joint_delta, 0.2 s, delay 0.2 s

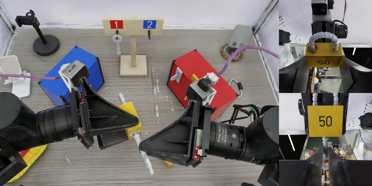R joints 49 43 46 -4 -27 89, 96 -23 374, 23 97 -2, -1 -2 -100, 7. L joints -46 50 45 5 29 -90, 132 7 373, 26 -96 1, 0 1 100, 54. Camera 5 0 720, 48 -2 -88, -1 -100 2

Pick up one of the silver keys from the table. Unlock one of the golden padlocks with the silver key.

R500503501505499500493 L536500504491502500459
